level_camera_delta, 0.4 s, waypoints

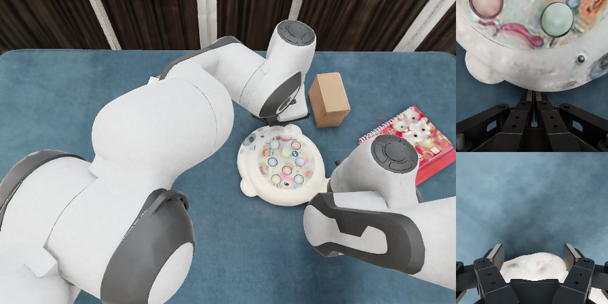R 258 784 181, 0 100 0, -82 0 -57, 66. L 129 789 401, 0 100 -2, -97 -1 -25, 1. Camera 815, 2 93 37, 100 -2 0

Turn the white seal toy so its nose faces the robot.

R505508529499480501500 L467496496502479501499
